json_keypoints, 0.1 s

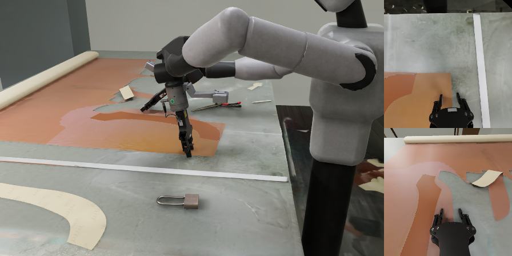R 746 -207 16, 77 10 -63, 13 -99 0, 49. L 430 126 18, -20 -3 -98, -16 99 1, 46. Camera 81 1099 522, 31 -87 -39, -94 -33 -1
{"right": {"points": [653.3, -219.2, 91.6, 741.5, -173.4, 16.2, 750.3, -241.3, 16.2]}, "left": {"points": [453.9, 129.1, 135.8, 425.1, 158.8, 18.3, 435.6, 93.2, 17.9]}}

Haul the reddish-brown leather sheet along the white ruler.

{"right": {"points": [653.0, -217.9, 89.8, 740.9, -172.2, 14.1, 749.8, -239.2, 14.2]}, "left": {"points": [453.9, 129.0, 135.7, 425.3, 158.4, 18.3, 435.7, 93.7, 17.9]}}
